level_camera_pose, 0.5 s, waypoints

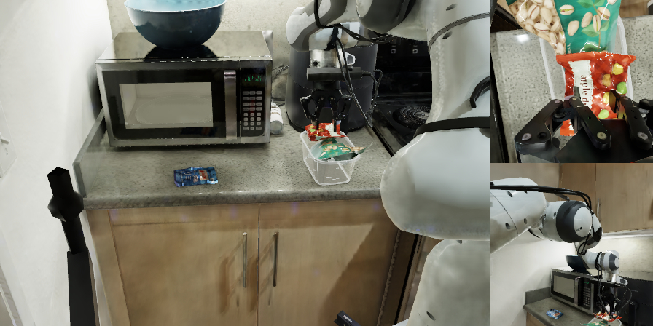R 222 542 1089, 5 97 -24, -100 5 3, 43. Camera 651, 0 51 86, 100 0 0
R555636522505597476400505503043

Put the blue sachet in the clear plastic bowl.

R557636523508597476400509503075
